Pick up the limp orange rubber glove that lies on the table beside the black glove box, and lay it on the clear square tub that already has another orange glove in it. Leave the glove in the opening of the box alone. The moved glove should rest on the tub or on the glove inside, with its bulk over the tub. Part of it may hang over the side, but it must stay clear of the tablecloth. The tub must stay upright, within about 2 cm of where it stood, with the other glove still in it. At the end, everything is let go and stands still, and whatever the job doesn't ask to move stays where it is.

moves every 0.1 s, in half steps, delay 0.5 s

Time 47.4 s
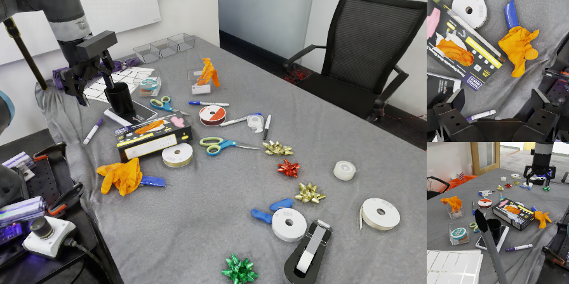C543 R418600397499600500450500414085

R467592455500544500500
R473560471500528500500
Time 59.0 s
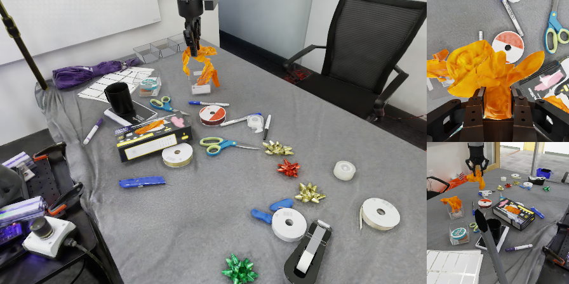C543 R478594470500600500487500401028

R482530581501484502490
R489520546500490500490
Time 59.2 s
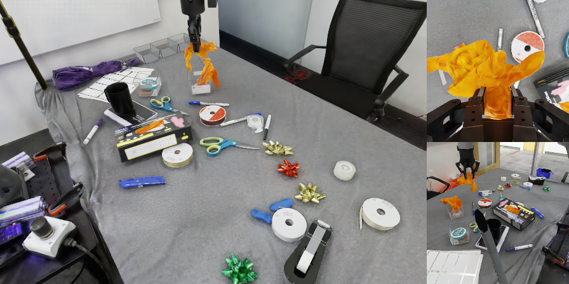C543 R478597481501600500495500400028

R494514524
R497510510
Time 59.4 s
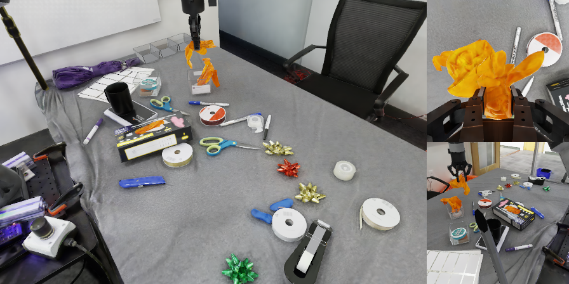C543 R477600492500600500503500400028

R499508504
R501506502
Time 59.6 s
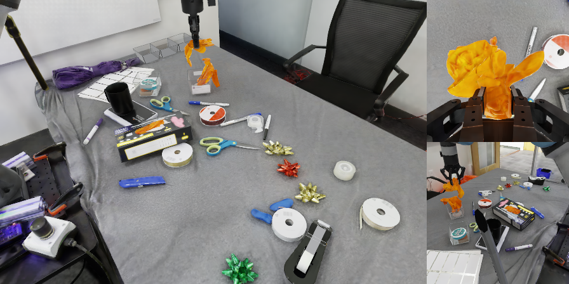C543 R475602500500600500508500400028

R503506501
R502504499
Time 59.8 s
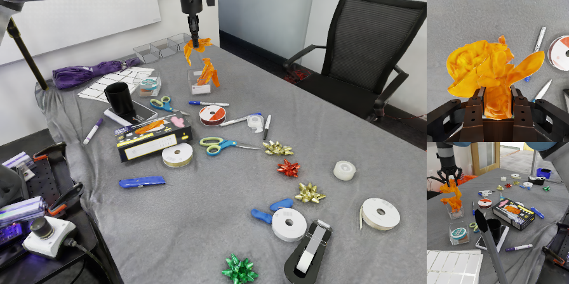C543 R475602502500600500509500400028

hold
hold
